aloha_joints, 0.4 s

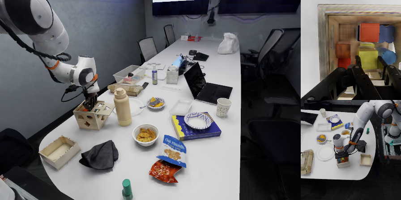R joints 14 38 10 -110 7 148 91, 560 265 114, -6 16 -98, 97 24 -2, 29. Camera 27 -412 649, 76 37 -53, 41 -91 -4
[0.236, 0.663, 0.166, -1.927, 0.114, 2.591, 1.589, 0.34]

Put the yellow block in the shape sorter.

[0.238, 0.663, 0.166, -1.937, 0.115, 2.625, 1.590, 0.00]
